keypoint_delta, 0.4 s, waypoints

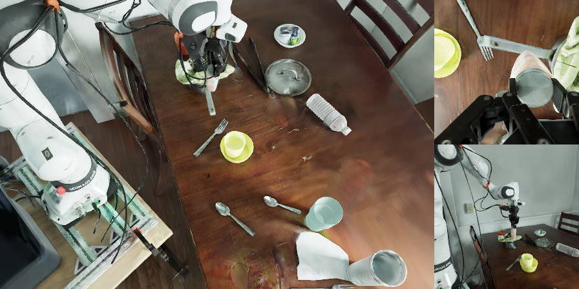R -8 842 694, -2 100 -5, -40 4 91, 42. Camera 1088, 0 90 44, 100 0 0

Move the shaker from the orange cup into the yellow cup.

R521502444488502548520497475
